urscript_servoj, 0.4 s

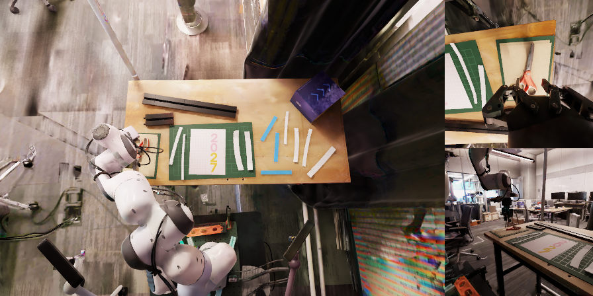R joints 41 24 -5 -107 0 129 44, 513 369 82, 0 1 -100, 14 99 1, 56. Camera 225 -60 1308, 24 -1 -97, -3 -100 0
servoj([0.7137, 0.4161, -0.0940, -1.8614, 0.0055, 2.2529, 0.7688])
rq_move(92)

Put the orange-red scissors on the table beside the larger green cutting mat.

servoj([0.7053, 0.4570, -0.0917, -1.8791, 0.0025, 2.3104, 0.6869])
rq_move(93)
